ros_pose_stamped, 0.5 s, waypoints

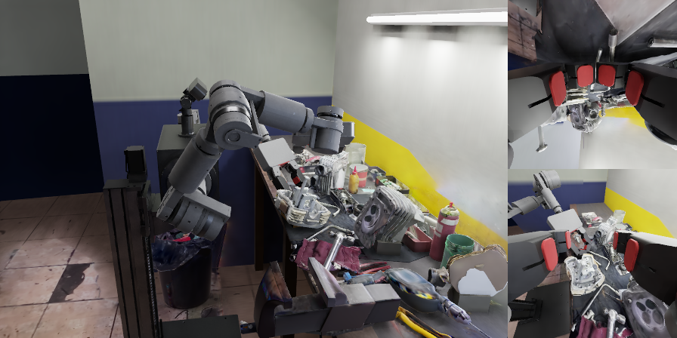R 521 -12 306, 21 86 -47, 97 -24 0, 106. L 524 179 16, 40 -53 -75, 80 60 1, 1. Base. Head 0 45. Camera 105 -1324 724, 14 93 -34, 99 -15 0
right_pose: {position: {x: 0.5207, y: -0.0122, z: 0.3061}, orientation: {x: -0.674, y: -0.530, z: -0.405, w: 0.317}}
right_gripper: {position: 0.1060}
left_pose: {position: {x: 0.5244, y: 0.1785, z: 0.0163}, orientation: {x: 0.419, y: 0.836, z: -0.154, w: 0.319}}
left_gripper: {position: 0.0014}
base: {forward: 0.0000, left: 0.0000, turn_left: 0.000}
head: {pan: 0.000, tilt: 0.785}

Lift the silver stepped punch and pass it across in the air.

right_pose: {position: {x: 0.5207, y: -0.0123, z: 0.3063}, orientation: {x: -0.674, y: -0.531, z: -0.405, w: 0.316}}
right_gripper: {position: 0.1058}
left_pose: {position: {x: 0.5171, y: 0.1841, z: 0.0150}, orientation: {x: 0.412, y: 0.839, z: -0.151, w: 0.321}}
left_gripper: {position: 0.0000}
base: {forward: 0.0000, left: 0.0000, turn_left: -0.002}
head: {pan: 0.000, tilt: 0.786}
